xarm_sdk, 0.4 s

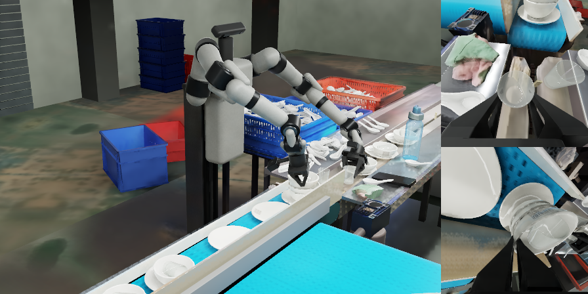R 449 -102 101, 7 29 -95, -41 88 24, 5. L 477 257 21, 10 -79 -61, -99 -12 0, 45. Base. Camera 1206 -1576 835, -57 75 -34, 80 61 0
right.set_servo_cartesian([448.9, -102.3, 101.3, 166.0, 10.5, -157.7])
right.set_gripper_position(44)
left.set_servo_cartesian([476.7, 256.7, 21.2, -179.7, -52.3, -83.2])
left.set_gripper_position(421)
base.move(0.0, 0.0, 0.0)

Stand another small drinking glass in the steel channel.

right.set_servo_cartesian([451.6, -99.6, 91.2, 165.5, 10.9, -157.8])
right.set_gripper_position(0)
left.set_servo_cartesian([476.7, 257.3, 9.8, -179.7, -52.3, -83.2])
left.set_gripper_position(402)
